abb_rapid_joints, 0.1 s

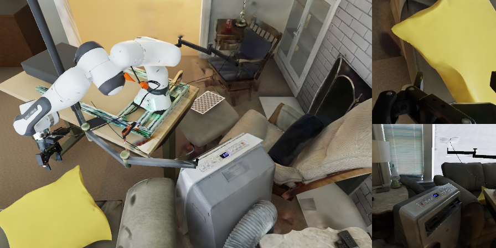R joints -90 68 -42 -94 87 117 -18, -310 -567 293, 33 -29 -90, 31 -87 39, 84. Camera 599 -874 1298, -31 62 -72, 89 45 0
MoveAbsJ [-89.6,68.2,-41.8,-94.1,86.8,117.4,-18.2], vmax, fine, tool0;
g_MoveTo 84.2;

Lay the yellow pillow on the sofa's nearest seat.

Stop;
